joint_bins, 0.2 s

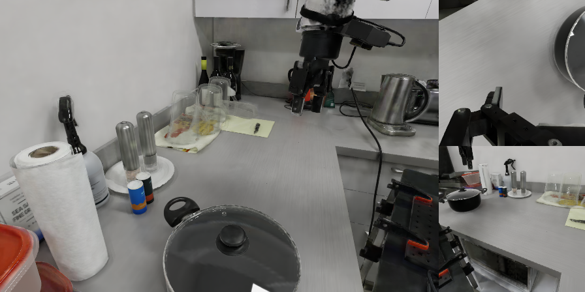R joints 11 -16 7 -143 14 128 16, 406 171 304, -5 17 -99, 12 98 16, 88. Camera 242 673 486, 55 -69 -47, -78 -63 1

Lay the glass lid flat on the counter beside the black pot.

131 134 136 132 123 131 142 255
